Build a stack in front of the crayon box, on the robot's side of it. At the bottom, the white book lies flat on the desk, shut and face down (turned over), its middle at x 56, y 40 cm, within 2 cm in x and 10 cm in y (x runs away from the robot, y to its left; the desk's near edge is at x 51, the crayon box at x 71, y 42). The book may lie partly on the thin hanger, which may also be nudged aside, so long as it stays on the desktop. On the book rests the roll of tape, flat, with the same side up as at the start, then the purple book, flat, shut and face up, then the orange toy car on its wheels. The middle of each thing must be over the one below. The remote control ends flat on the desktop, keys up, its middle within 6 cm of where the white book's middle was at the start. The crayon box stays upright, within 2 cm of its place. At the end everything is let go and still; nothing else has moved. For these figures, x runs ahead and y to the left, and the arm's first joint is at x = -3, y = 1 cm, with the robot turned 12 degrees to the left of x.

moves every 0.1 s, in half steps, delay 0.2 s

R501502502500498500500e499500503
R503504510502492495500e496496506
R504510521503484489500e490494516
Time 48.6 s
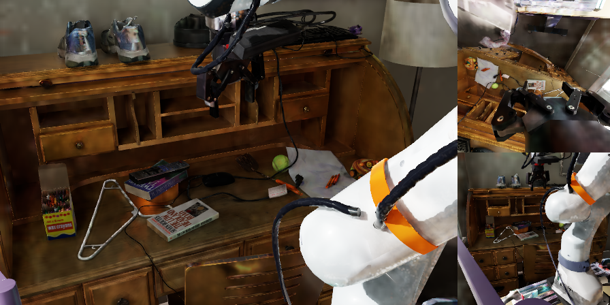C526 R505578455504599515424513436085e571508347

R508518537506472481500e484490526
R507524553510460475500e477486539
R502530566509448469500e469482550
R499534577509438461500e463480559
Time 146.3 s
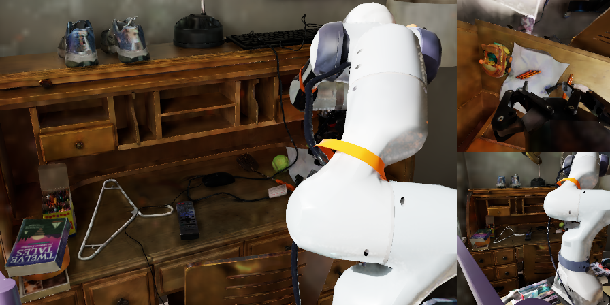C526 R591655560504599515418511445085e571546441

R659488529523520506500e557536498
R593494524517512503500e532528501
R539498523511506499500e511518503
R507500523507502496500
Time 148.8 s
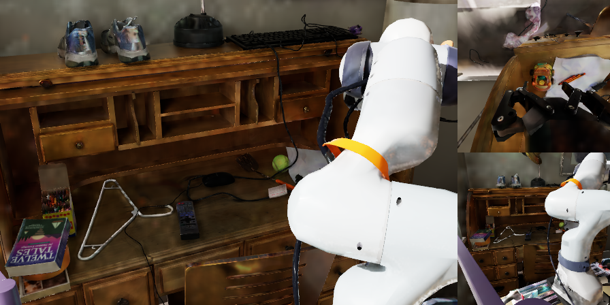C526 R622654566506596529404514475085e581554441

R506568508
R506576517
R506568521
R507556523
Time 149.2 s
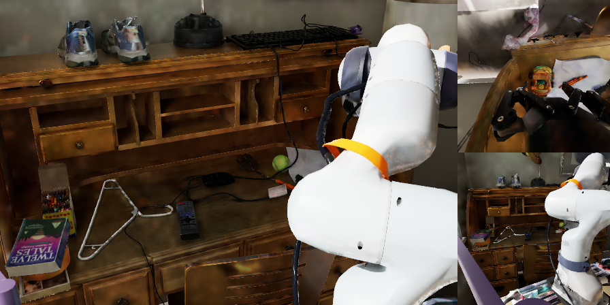C526 R622659565506596527404513475085e581556443

R507546523
R507538523
R506538521
R506540520
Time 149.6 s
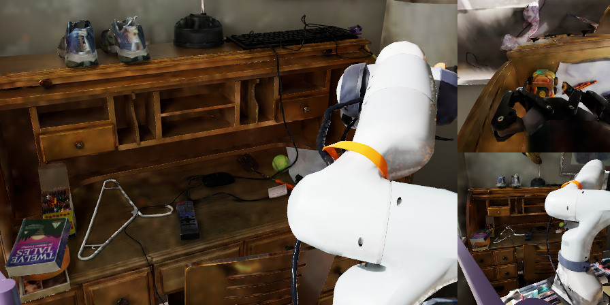C526 R623669568506596527404513475085e582565445

R506530515
R505518509
R505506506
R504500503
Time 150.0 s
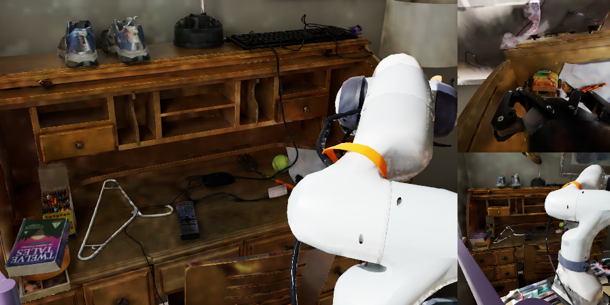C526 R623674570506596528404513475085e582571446

R503498501500502500460
R502500499498502501460
R501502497498500501460
R501502497498500501460
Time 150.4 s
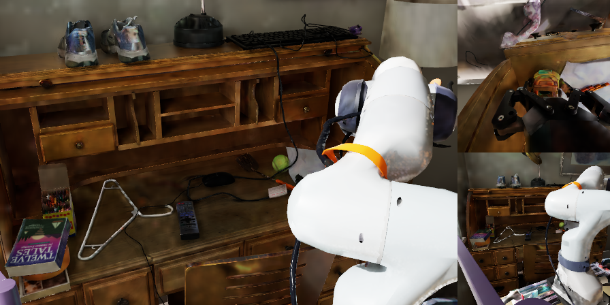C526 R624674571506596529404514476073e582572447

R500502496498500501460
R502504495498500501460
R502504495498500501460
R500504496498500501460
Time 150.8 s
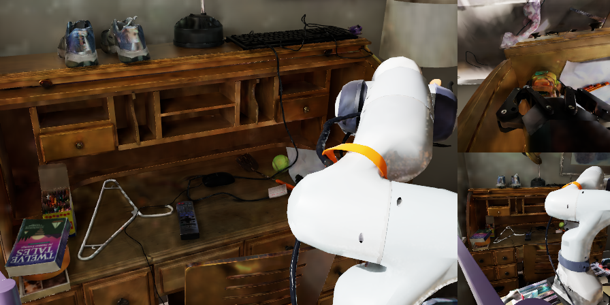C526 R624674571506596529404514476061e582572447

R501504497
R501504497
R501504497
R501504497
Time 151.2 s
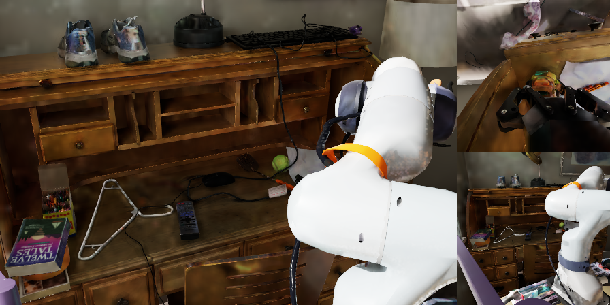C526 R624674571506596528404513476061e582572447

R500478491
R497450486
R491432469
R483414450
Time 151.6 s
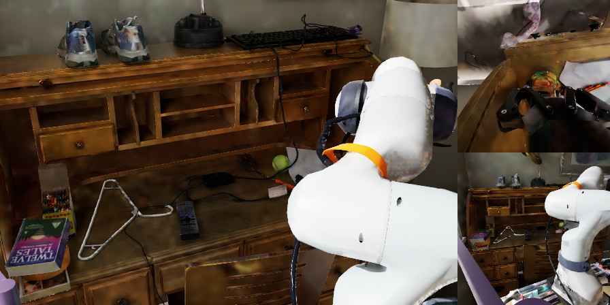C526 R624674571506596528404513476061e582572446

R473408431
R466412416
R462418405
R459424398
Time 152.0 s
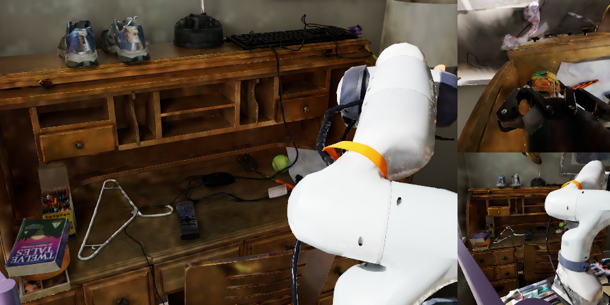C526 R623667567506596527404513476060e581563444

R459430398
R461434406
R462440416
R468450438
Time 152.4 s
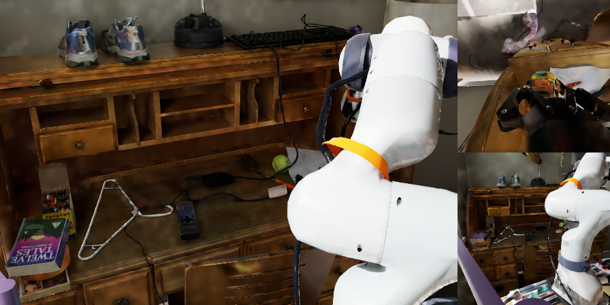C526 R620659555506596526404513476060e579547438

R471454448506498499490
R475458456506498499490
R475460461506498499490
R477460464506498499490
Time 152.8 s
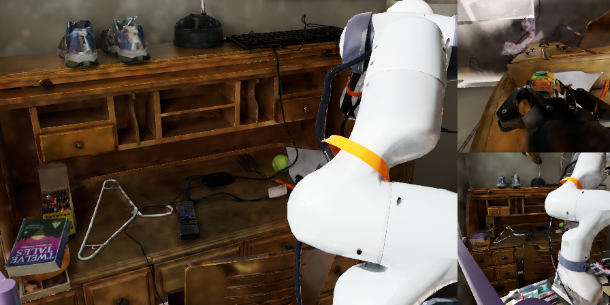C526 R618656549507596526404513477060e578539434

R479460468506498499490
R478460471507498501490
R479460472507498501490
R480462474507496501490
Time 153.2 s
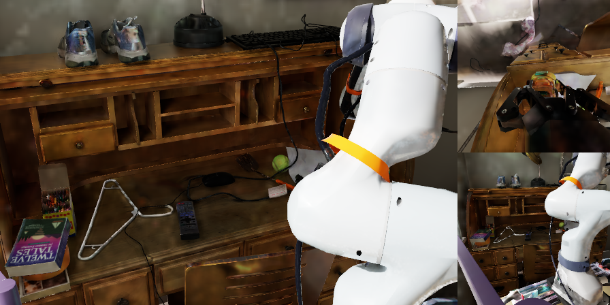C526 R616654546507596525404513477060e577536432

R483466480507496501490
R484468486507496501490
R486470489507496501490
R485472492507496501490
